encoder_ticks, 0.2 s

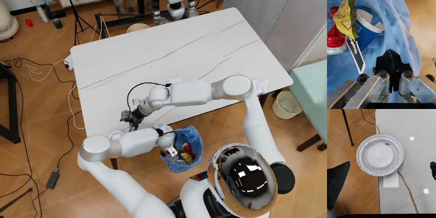R joints -138 -83 90 75 97 -20 -26, 498 257 828, 0 70 -72, 100 -7 -7, 101. L joints -31 -61 91 -108 1 2 52, 331 41 629, -7 -12 -99, -26 96 -10, 4. Camera -30 214 1936, 45 -16 -88, -34 -94 0
484,1107,3068,2898,3148,1823,1750,101,1693,1349,3087,823,2055,2075,2645,4

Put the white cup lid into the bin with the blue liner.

480,1096,3075,2901,3139,1825,1761,101,1693,1349,3087,823,2055,2075,2645,0
